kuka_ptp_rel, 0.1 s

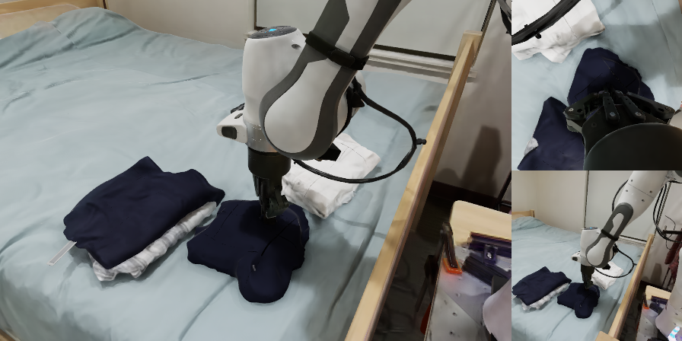R joints 11 11 -10 -147 3 158 -47, 448 2 60, 0 -1 -100, -73 68 -1, 10. Camera 202 489 534, 41 -72 -56, -87 -49 0

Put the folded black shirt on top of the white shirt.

PTP_REL {A1 -0.05, A2 -3.14, A3 -0.18, A4 0.31, A5 -1.19, A6 -3.37, A7 0.72}
GRIP(0.0)
